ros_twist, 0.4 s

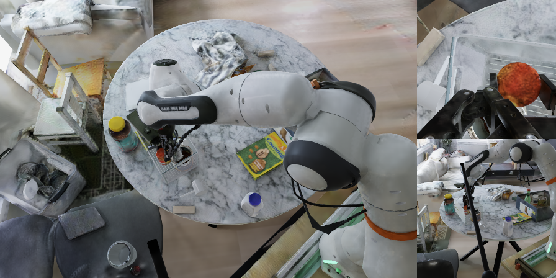R 613 259 105, -23 36 -91, 97 1 -25, 48. Camera 220 382 971, 35 -29 -89, -64 -76 0

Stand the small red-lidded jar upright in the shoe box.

twist: {linear: {x: -0.005, y: -0.041, z: 0.122}, angular: {x: 0.00, y: 0.00, z: 0.00}}
gripper: {position: 0.009}
